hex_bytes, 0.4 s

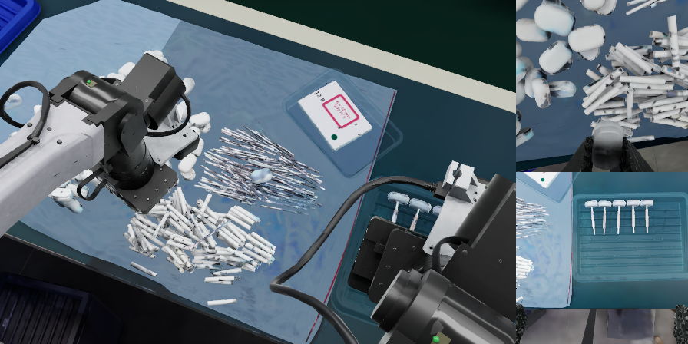R 166 578 157, 19 88 44, 92 -1 -38, 94. L -158 790 316, 1 100 2, 77 1 -63, 20. Camera 890, 0 91 41, 100 0 0

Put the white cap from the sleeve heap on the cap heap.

8008008008008008000007805B88458097FC4BBD1F
